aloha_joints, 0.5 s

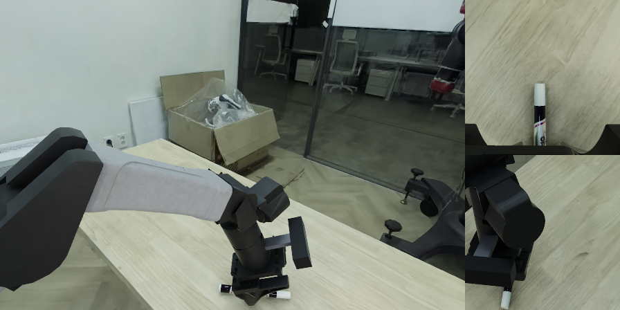R joints -13 155 126 -40 12 41, 543 -136 17, 29 -29 -91, -82 -57 -9, 48. Camera 218 -334 502, 70 56 -44, 64 -77 4
[-0.232, 2.698, 2.202, -0.706, 0.215, 0.710, 0.64]

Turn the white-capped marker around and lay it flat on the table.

[-0.239, 2.711, 2.226, -0.704, 0.195, 0.700, 0.64]
